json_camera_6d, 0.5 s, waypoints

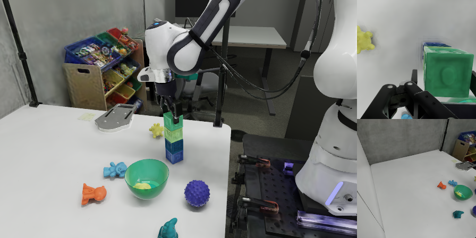R -28 -4 924, 11 82 56, 57 41 -71, 70. Camera 657, 0 -87 -50
{"arm": {"position": [-0.028, -0.004, 0.924], "rotation": [0.811, -0.402, 0.424, 0.574, 0.410, -0.709], "gripper": 0.070}}

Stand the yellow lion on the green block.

{"arm": {"position": [-0.053, 0.017, 0.836], "rotation": [0.567, -0.507, 0.649, 0.823, 0.338, -0.456], "gripper": 0.070}}
